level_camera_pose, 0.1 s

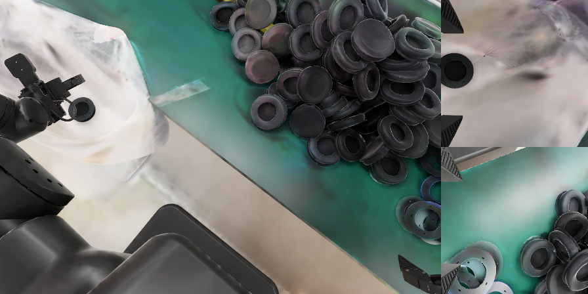R 441 708 -19, -16 90 41, 93 0 37, 108. L -497 830 441, -32 80 51, 85 0 52, 107. Camera 793, 0 96 29, 100 0 0
R610677245484590541593500537108 L376707360468580551585500552107

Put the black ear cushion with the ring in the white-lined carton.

done
